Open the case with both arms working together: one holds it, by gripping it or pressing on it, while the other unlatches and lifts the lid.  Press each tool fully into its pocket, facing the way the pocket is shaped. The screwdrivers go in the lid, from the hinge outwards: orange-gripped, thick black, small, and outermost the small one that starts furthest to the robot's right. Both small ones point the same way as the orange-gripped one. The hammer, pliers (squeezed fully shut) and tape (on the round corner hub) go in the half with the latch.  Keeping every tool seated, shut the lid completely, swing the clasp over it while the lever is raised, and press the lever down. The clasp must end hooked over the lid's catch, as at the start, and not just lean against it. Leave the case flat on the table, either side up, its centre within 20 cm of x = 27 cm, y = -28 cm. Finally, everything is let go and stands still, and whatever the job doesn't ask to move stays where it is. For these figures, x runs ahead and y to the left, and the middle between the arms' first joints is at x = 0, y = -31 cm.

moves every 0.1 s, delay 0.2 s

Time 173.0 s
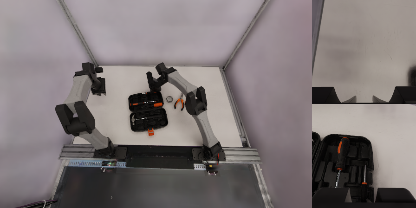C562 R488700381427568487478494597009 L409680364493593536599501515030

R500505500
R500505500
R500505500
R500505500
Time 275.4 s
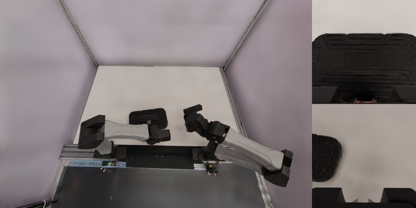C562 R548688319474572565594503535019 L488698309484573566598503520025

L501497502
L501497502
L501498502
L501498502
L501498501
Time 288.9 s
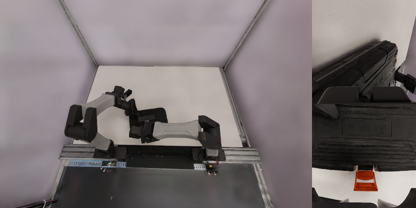C562 R493704298493592538599500517054 L473695330573568497568427505000

L486539490499502513506
L486539490499502513506
L486539490499502513506
L486539490499502513506
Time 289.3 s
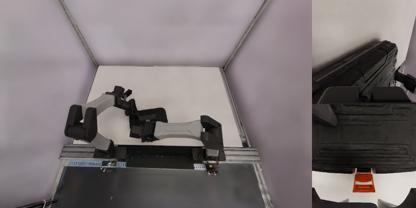C562 R494703300492591541599502515054 L473695330573568497568427505000

L486539490499502513506
R501501499499499499460 L486539490499502513506
R501501499500498499460 L486539490499502513506
R500497506499497499469 L486539490499502513506
R499493513499497499491 L486539490499502513506
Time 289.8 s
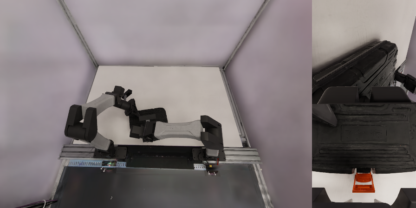C562 R494703300492591541599502515030 L473695330573568497568427505000

R497491519499498499509 L486539490499502513506
R495489522 L486539490499502513506
R492490515 L486539490499502513506
R494494512499497499500 L486539490499502513506
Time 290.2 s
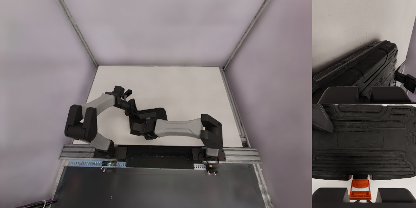C562 R494702304493591541599501515011 L473695330573568497568427505000

R495498510498497498500 L486539490499502513506
R495500510498497498500 L486539490499502513506
R495501508498498498500 L486539490499502513506
R495503506497498498500 L486539490499502513506
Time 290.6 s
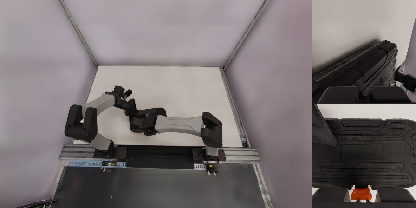C562 R493700308491590542599502515010 L473695330573568497568427505000

R494505506497498498500 L486539490499502513506
R494505507497498498500 L486539490499502513506
R494506508497498498500 L486539490499502513506
R493506508497499498500 L486539490499502513506
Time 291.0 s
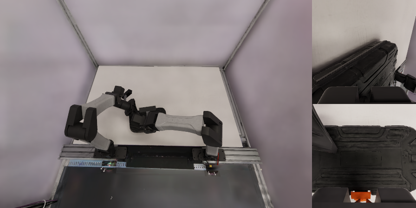C562 R493699311491590543599503515010 L473695330573568497568427505000

R493507507497499498500 L486539490499502513506
R494507506 L486539490499502513506
R494508505 L486539490499502513506
R494507505 L486539490499502513506
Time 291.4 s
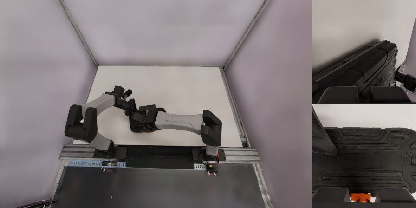C562 R493698312491591541599503515010 L473695330573568497568427505000

R494507505 L486539490499502513506
R494508505 L486539490499502513506
R494507505 L486539490499502513506
R494506505 L486539490499502513506
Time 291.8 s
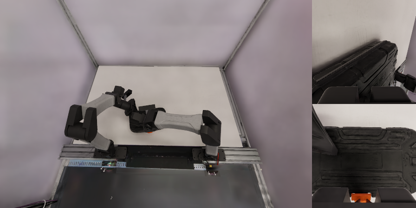C562 R493699312492591540599502516010 L473695330573568497568427505000

R495503506 L486539490499502513506
R495499506503501503500 L486539490499502513506
R495497505503501503500 L486539490499502513506
R495497505503500503500 L486539490499502513506
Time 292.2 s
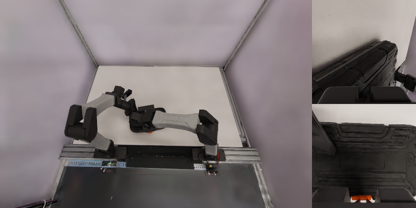C562 R493701312494592538599500516010 L473695330573568497568427505000

R495497505503500503500 L486539490499502513506
R495497505503500502500 L486539490499502513506
R496497505503501502500 L486539490499502513506
R496501504502501501500 L486539490499502513506
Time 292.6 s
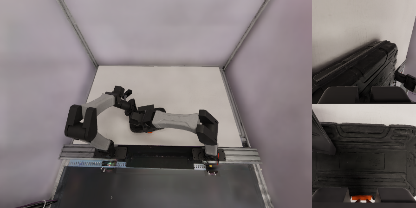C562 R493701312494592538599500517010 L473695330573568497568427505000

R497505504 L486539490499502513506
R498509504501501499500 L486539490499502513506
R498513504501501498500 L486539490499502513506
R498513504 L486539490499502513506
R498513504501502498500 L486539490499502513506
R492500508509505504500 L486539490499502513506
R485488513517508510500 L486539490499502513506
R489490504528509512500 L486539490499502513506
R493493496536508513500 L486539490499502513506
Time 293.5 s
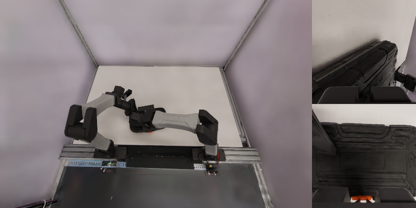C562 R492701312494592539599499516010 L473695330573568497568427505000

R496501483535503512500 L486539490499502513506
R499509469529497509500 L486539490499502513506
R506515472518496503500 L486539490499502513506
R510516482510498500500 L486539490499502513506
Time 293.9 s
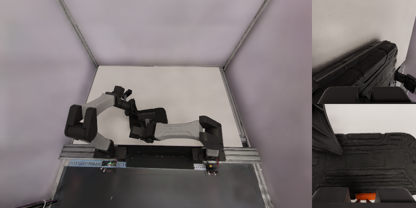C562 R490702311488574566599504514010 L473695330573568497568427505000

R510512497504500499500 L486539490499502513506
R512515504501500496500 L486539490499502513506
R517517506498499492500 L486539490499502513506
R519518508497499490500 L486539490499502513506
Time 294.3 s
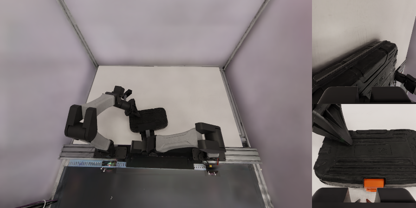C562 R487704307481562576598509518010 L473695330573568497568427505000

R519517506497498489500 L486539490499502513506
R519517503496497488500 L486539490499502513506
R519517504496497488500 L486539490499502513506
R518517507496498489500 L486539490499502513506
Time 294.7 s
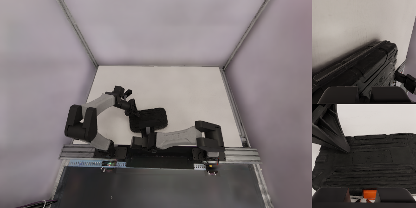C562 R487704311481561577598511516010 L473695330573568497568427505000

R518517510496500490500 L486539490499502513506
R518516513496501491500 L486539490499502513506
R518516513497502492500 L486539489499502513506
R519515512497502492500 L486539489498502513506
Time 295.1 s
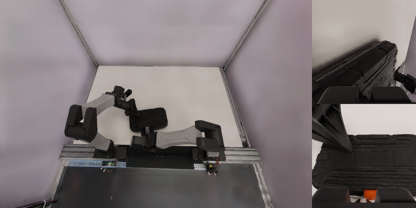C562 R486704311480562576598508520010 L473695330573568497568427504000

R519515511498502492500 L486539487497502513506
R519514510498502492500 L486539487497502513506
R519515510498503492500 L487539487497502514506
R519514510498503492500 L487539486497503514506
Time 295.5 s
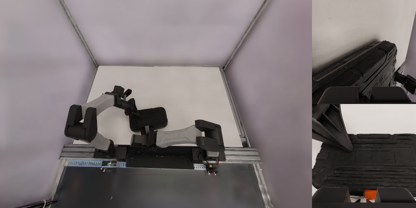C562 R486705312479563575598508520010 L473695331574568498568427504000

R519514510498503492500 L486539487497502513506
R519514509498503493500 L486539487497502513506
R523512500498504491500 L486539487497502514506
R526509492497506490500 L486539487497502514506
R527509491497506490500 L486539487497502513506
R525506486498504489500 L486539487497502513506
R523504481498501488500 L486539487497502514506
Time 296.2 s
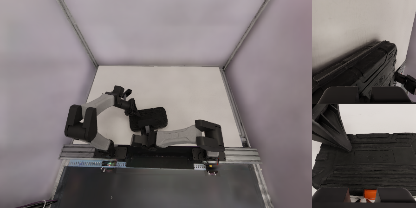C562 R486705312480563575598510518010 L473695331574568498568427504000

R522502479499499487500 L486539487497502514506
R520502478498498487500 L486539487497502513506
R521500474497497488500 L486539487497502513506
R524497471497496490500 L486539487497502514506
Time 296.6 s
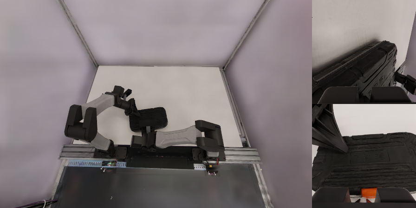C562 R487703311483562577599510514010 L473695331574568498568426504000

R525499475497497489500 L486539487497502514506
R524499480496497490500 L486539487497502513506
R523499485496498490500 L486539487497502513506
R522499487496498491500 L486539487497502514506
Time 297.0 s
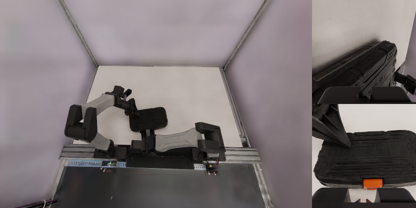C562 R488703307482562577598509515010 L473695331574568498568426504000

R521498487496498491500 L486539487497502514506
R521498487496498491500 L486539487497502514506
R519499488496498492500 L486539487497502513506
R517501490497498492500 L486539487497502513506
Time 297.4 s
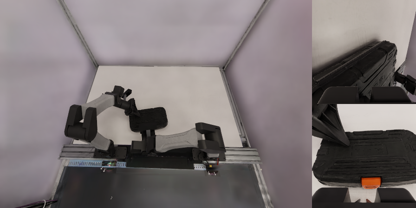C562 R489702307483562577599508515010 L473695331574568498568426504000

R514504493497499493500 L486539487497502514506
R512506495497499493500 L486539487497502514506
R509505497498500495500 L486539487497502513506
R505503499499500497500 L486539487497502513506
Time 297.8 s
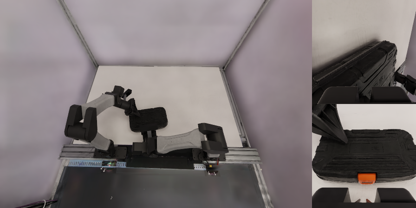C562 R492701304485564576599504516010 L473695331574568498568426504000

R502502500 L486539487497502514506
L486539487497502514506
L486539487497502514506
L486539487497502513506
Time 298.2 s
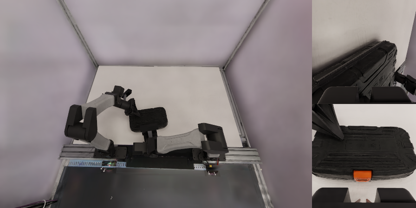C562 R494702304487565575599501516010 L473695331574568498568426504000

L486539487497502513506
L486539487497502514506
L486539487497502514506
L486539487497502514506
R519488498498500497521 L491523491499502508506
R540475496496499493521 L496508494500501503506
R553462495495499492533 L498495498505501501506
R558456496494500493519 L500482500509500499506
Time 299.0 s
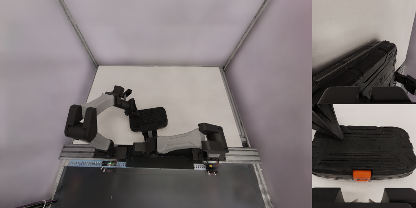C562 R495701303487566574599501516027 L473695331574568498568426504000

R548457497495500497533 L494474492513502502506
R541462498495500499518 L489469483516505503505
R530479499496500498511 L477472481507505508519
R520492500497500496500 L467478482497504514519
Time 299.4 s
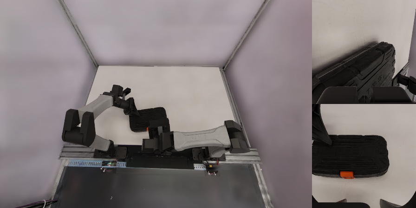C562 R507685302485569571598504517069 L471691331571570505570429497001

R512502500498500495500 L472487486492503512508
R509504501499500495500 L469491484489503514516
R507504502499500496500 L465495481485502515518
R507503502500500496500 L469496483486502513508
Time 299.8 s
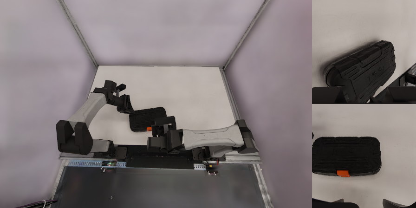C562 R511680301484571569598506517074 L462682331562578509579439492025

R506503502500500497500 L470494486489502513516
R505503502500500497500 L473495486489502512518
R503502502 L474494489490502511508
R502502501 L480496492492501508500
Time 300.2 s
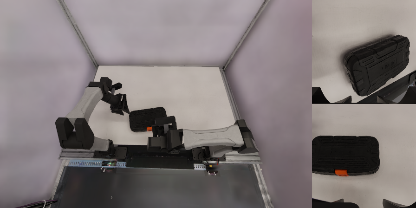C562 R512681301485571569598504517074 L452679329548588501588452498053

R501502500 L486496495494501505518
R501502500 L490496498495501503518
L493496501497500501508
L495497502
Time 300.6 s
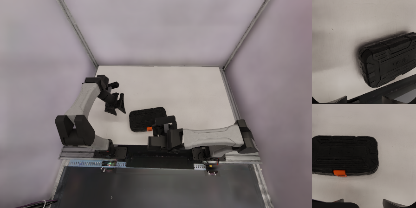C562 R513681301486571569598503517074 L444677328538592496592462501071

L497497502498500499500
L498497503498500499500
L499497504
L499498503499500499500
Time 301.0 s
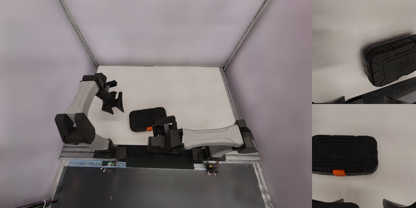C562 R513681301486571569598502517074 L441676330535594496594465502074

L501499501
L503499500
L505500499498501497500
L505500500499501496500
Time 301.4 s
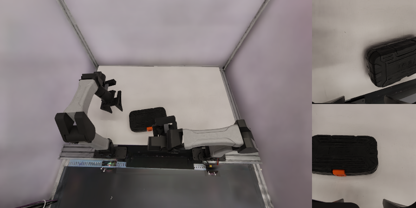C562 R513681301486571569598502517074 L439675331532595496595468502074

L506500500499501496500
L506500500499501496500
L506500500499500496500
L506499500499500496500
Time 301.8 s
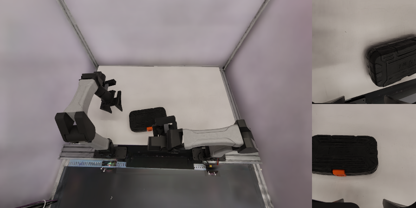C562 R513681301486571569598502517074 L439675331532595496595468502074

L505499500500500497500
L504499500
L503499500
hold
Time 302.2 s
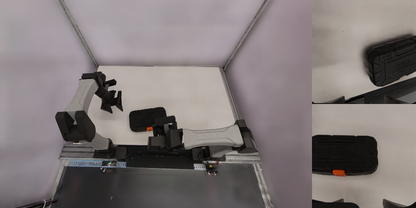C562 R513681301486571569598502517074 L440675331534594495594466502074

hold
hold
hold
hold
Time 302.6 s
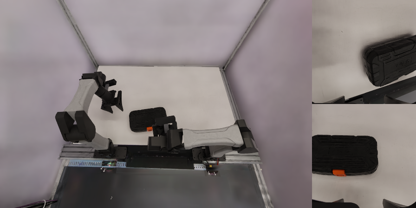C562 R513681301486571569598502517074 L440675331535593495594465502074

hold
hold
hold
hold
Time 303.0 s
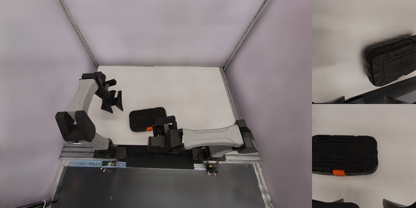C562 R513681301486571569598502517074 L440675331535593495594465502074

hold
hold
hold
hold
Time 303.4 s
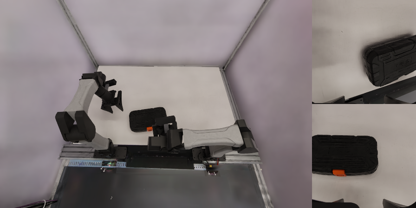C562 R513681301486571569598502517074 L440675331535593495594465502074

hold
hold
hold
hold
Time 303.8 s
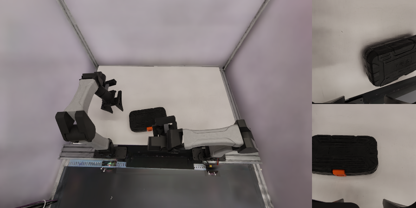C562 R513681301486571569598502517074 L440675331535593495594465502074

done
